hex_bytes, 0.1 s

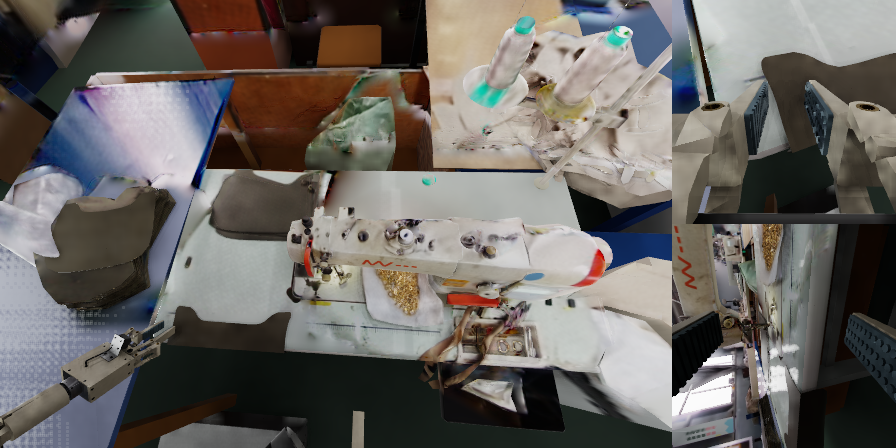R -5 678 -110, 6 31 95, -3 95 -31, 76. L -468 710 54, 30 75 58, 92 -6 -39, 26. Camera 747, -7 91 41, 100 7 0

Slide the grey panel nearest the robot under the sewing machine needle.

8008008008008008000007DA7FF823800800800AD7
